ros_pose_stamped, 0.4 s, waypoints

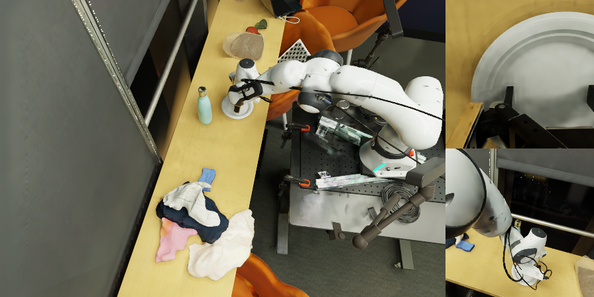R 616 -315 6, 8 -1 -100, 9 100 -1, 80. Camera 520 635 1394, 9 -44 -89, -99 -17 -1
pose: {position: {x: 0.6156, y: -0.3148, z: 0.0060}, orientation: {x: 0.044, y: 0.998, z: -0.004, w: 0.039}}
gripper: {position: 0.0796}

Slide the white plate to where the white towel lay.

pose: {position: {x: 0.6254, y: -0.3346, z: 0.0056}, orientation: {x: 0.028, y: 0.999, z: -0.003, w: 0.044}}
gripper: {position: 0.0797}
